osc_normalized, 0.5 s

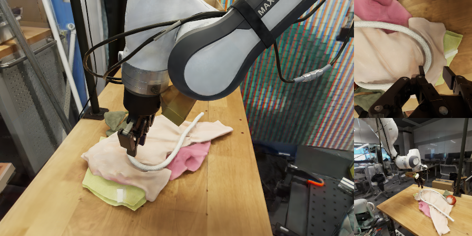R 565 190 129, 17 3 -99, -14 99 0, 35. Camera 296 519 496, 37 -74 -56, -88 -47 4

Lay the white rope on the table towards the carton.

[0.026, 0.007, -0.264, -0.001, -0.001, 0.014, 0.16]
